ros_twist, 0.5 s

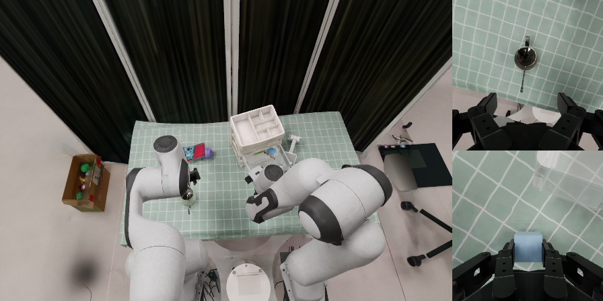R 306 -89 44, 9 7 -99, 56 -83 0, 31. L 283 230 255, 0 0 -100, 31 -95 0, 80. Camera -114 50 1233, 49 1 -87, -2 -100 -2

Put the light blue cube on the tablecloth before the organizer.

right_twist: {linear: {x: 0.001, y: 0.000, z: 0.000}, angular: {x: 0.00, y: 0.00, z: 0.00}}
right_gripper: {position: 0.021}
left_twist: {linear: {x: 0.000, y: 0.000, z: 0.000}, angular: {x: 0.00, y: 0.00, z: 0.00}}
left_gripper: {position: 0.080}
